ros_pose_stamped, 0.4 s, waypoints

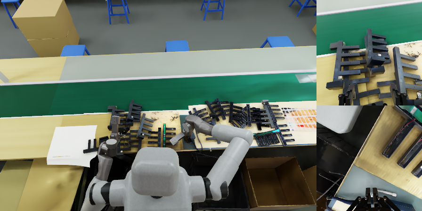R 400 -213 37, -1 1 -100, 87 49 0, 4. L 466 231 176, 80 -12 -59, -15 -99 -1, 70. Camera -136 -14 1333, 55 -1 -83, -4 -100 -2
right_pose: {position: {x: 0.3997, y: -0.2128, z: 0.0368}, orientation: {x: -0.506, y: -0.862, z: -0.002, w: 0.005}}
right_gripper: {position: 0.0044}
left_pose: {position: {x: 0.4659, y: 0.2305, z: 0.1756}, orientation: {x: 0.888, y: -0.071, z: 0.453, w: 0.031}}
left_gripper: {position: 0.0702}

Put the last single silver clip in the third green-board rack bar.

right_pose: {position: {x: 0.4235, y: -0.1412, z: 0.0367}, orientation: {x: -0.644, y: -0.765, z: -0.006, w: 0.006}}
right_gripper: {position: 0.0000}
